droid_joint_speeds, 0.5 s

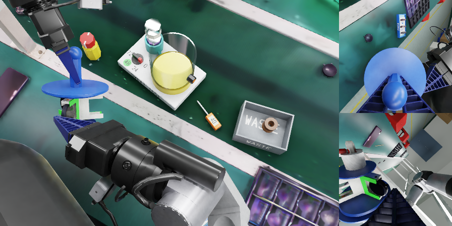R joints -47 -31 51 -125 -87 46 103, 147 190 321, -35 88 -32, -72 -3 69, 3. L joints 2 81 15 -109 128 92 79, 223 256 290, -14 -71 -69, -8 -69 72, 22. Camera 188 -68 869, 21 24 -95, 75 -66 0

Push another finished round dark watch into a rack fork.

[0.02, 0.07, 0.04, 0.21, -0.09, -0.01, -0.22, 0.98, 0.00, 0.00, 0.00, 0.00, 0.00, 0.00, 0.00, 1.00]
